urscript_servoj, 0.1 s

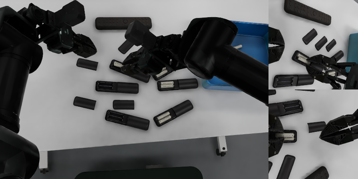R joints -63 -10 73 -71 -43 56 16, 518 107 35, 21 47 -86, 92 -40 0, 10. L joints -56 34 -54 -44 11 -2 -72, 564 207 53, 7 -66 -75, -99 -11 1, 0. Camera 161 220 872, 31 -16 -94, -6 -99 14
servoj([-1.1073, -0.1713, 1.2786, -1.2376, -0.7492, 0.9859, 0.2815]) # right
rq_move(229) # right
servoj([-0.9777, 0.5947, -0.9346, -0.7752, 0.1986, -0.0391, -1.2608]) # left
rq_move(255) # left

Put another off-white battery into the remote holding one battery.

servoj([-1.1038, -0.1566, 1.2845, -1.2131, -0.7423, 0.9737, 0.2875]) # right
rq_move(246) # right
